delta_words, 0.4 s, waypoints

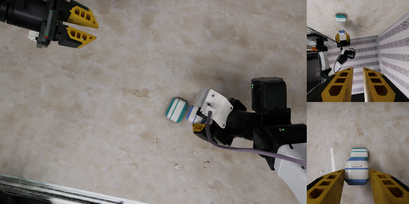R 116 687 126, -63 72 28, 43 2 90, 44. L -114 507 256, 89 45 -9, 18 -15 97, 15. Camera 769, 0 97 23, 100 0 0

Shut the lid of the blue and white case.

R left 34 down 20 away 25 tipaway 1 cw 1 close 44 L right 0 close 1
